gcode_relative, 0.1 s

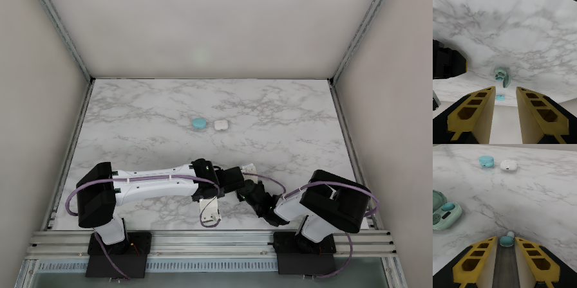R 229 -108 17, 77 28 -57, 33 -94 -1, 29. L 152 25 112, 33 6 -94, -20 98 -1, 31. Camera -164 1 956, 50 -1 -86, -1 -100 1

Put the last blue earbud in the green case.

T1 G91 G1 X0.4 Y0.2 Z0.5 A0.0 B0.0 C0.0 S27.3
